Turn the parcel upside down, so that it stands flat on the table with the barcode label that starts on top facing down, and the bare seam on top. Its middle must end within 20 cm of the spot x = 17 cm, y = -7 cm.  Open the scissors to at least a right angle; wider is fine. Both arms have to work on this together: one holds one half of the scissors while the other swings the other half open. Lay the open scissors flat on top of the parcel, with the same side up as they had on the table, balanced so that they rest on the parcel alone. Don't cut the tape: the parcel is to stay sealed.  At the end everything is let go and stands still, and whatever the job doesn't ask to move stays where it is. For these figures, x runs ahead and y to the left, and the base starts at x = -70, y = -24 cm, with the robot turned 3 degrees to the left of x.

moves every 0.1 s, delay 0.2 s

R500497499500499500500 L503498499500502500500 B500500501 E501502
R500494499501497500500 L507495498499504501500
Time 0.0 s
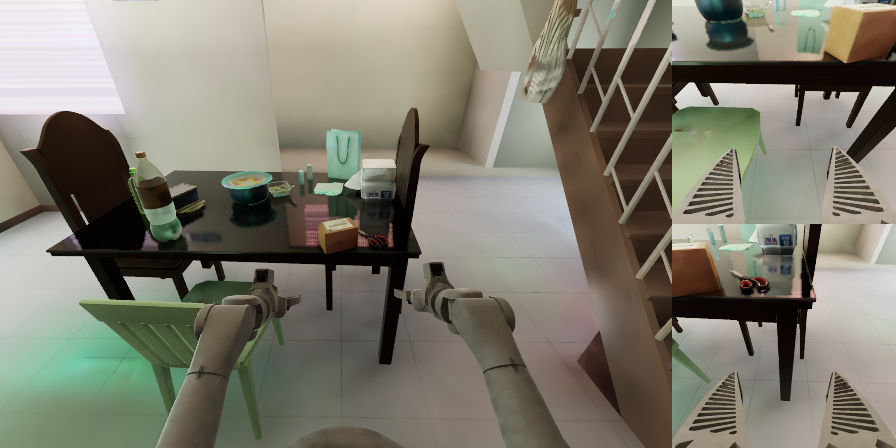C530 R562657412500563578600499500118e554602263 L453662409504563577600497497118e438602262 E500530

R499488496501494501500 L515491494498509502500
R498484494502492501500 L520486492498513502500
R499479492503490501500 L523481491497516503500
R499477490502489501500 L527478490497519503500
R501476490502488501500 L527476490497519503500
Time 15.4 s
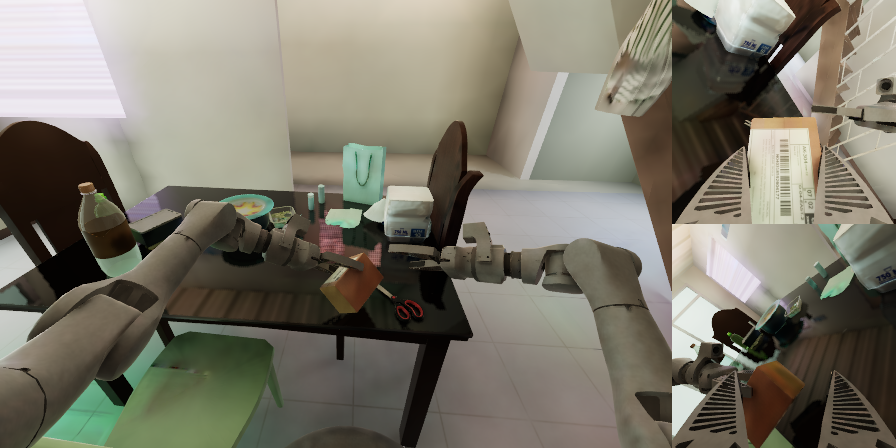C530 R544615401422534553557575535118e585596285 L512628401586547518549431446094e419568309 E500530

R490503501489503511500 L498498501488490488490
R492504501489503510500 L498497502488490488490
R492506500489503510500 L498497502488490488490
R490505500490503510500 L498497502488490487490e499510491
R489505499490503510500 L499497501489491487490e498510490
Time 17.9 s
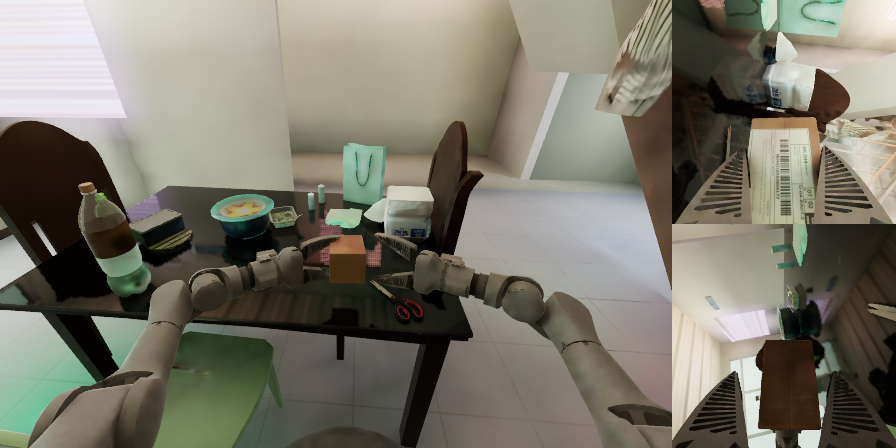C530 R528617403418512555499598478118e581598284 L503620410583511554500402520093e423591289 E500530

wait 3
R494502503
R488504507
R484503511501501500500
R485500512e498500501
R486500510e501500500
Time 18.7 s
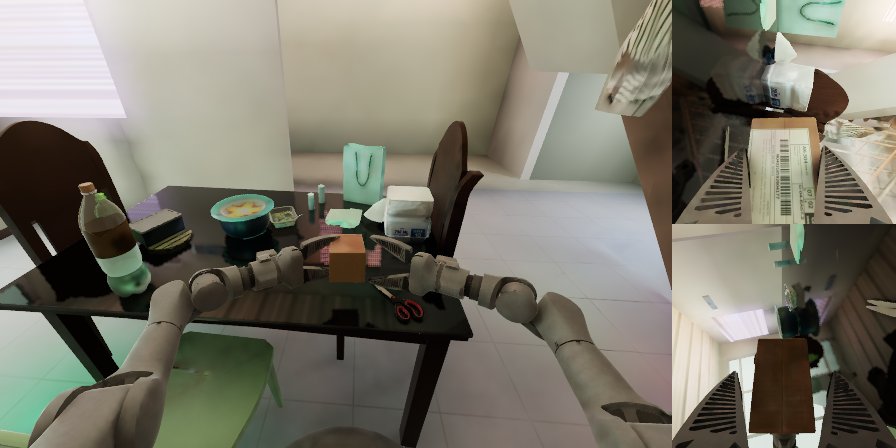C530 R524619404417512555500597477118e580598284 L503620411583510555499402520093e423591289 E500530

R494497510
R495497509
R494498507
R495499506
R495498506
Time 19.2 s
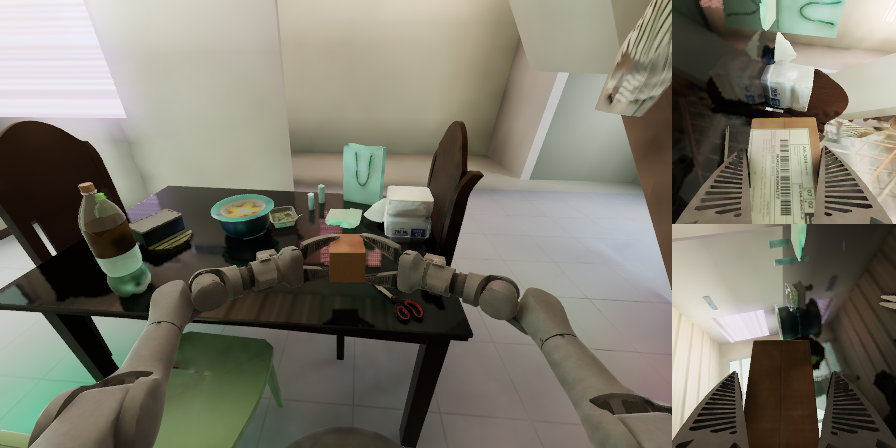C530 R519620408418512556499597478118e579598285 L503620411583510555499402520093e423591289 E500530

R495499505e502500499
R495499505e502500499
R500497506
R500496505500501500460
R500497503500501500460
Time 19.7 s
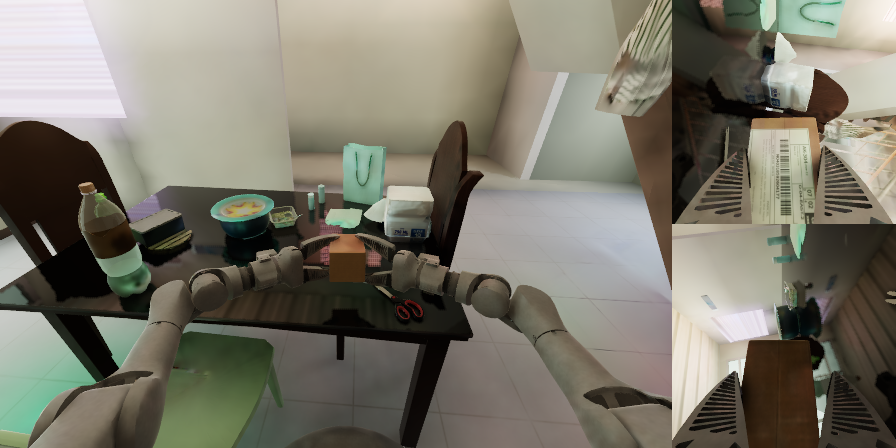C530 R516621410418512555499597478118e579597287 L503620411583510555499402520093e423591289 E500530

R500499501500500499470
R500501500500500500472
R500501500500500500472
R500501500500500500472
hold
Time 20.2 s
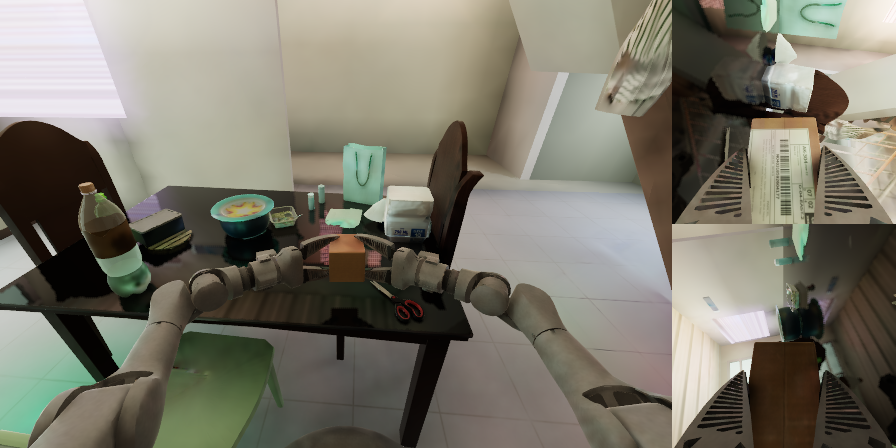C530 R516619411418512556499598478099e578597287 L503620411583510555499402520093e423591289 E500530

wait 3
L501500499500500500528
L501500499500500500528
L500500499500500500523
L499504500
L498504500
L498503500
